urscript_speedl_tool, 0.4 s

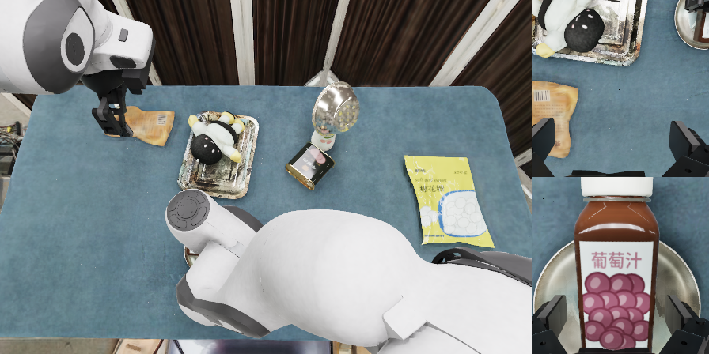R -116 821 145, 0 100 0, -7 0 -100, 75. L -246 530 344, 0 100 -1, -5 -1 -100, 85. Camera 854, 1 93 37, 100 -1 0

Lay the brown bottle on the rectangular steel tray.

speedl(in_tool([0.000, 0.000, 0.000, 0.00, 0.00, 0.00]), a=5) # right
rq_move(150) # right
speedl(in_tool([0.000, 0.000, 0.000, 0.00, 0.00, 0.00]), a=5) # left
rq_move(0) # left
